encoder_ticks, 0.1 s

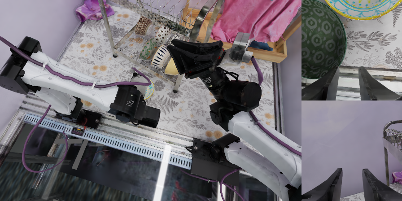R joints 41 53 22 69 -21 26, 169 -47 386, 30 76 58, 95 -28 -13, 25. L joints -88 92 64 -72 -34 -85, 79 79 108, 60 16 -79, -1 -98 -21, 23. Camera -135 -64 705, 39 11 -91, 26 -96 0
2517,2650,2301,2833,1809,2349,25,1042,3092,2775,1225,1658,1078,23

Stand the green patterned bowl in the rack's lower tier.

2517,2650,2301,2833,1809,2349,24,1035,3097,2775,1202,1622,1061,24
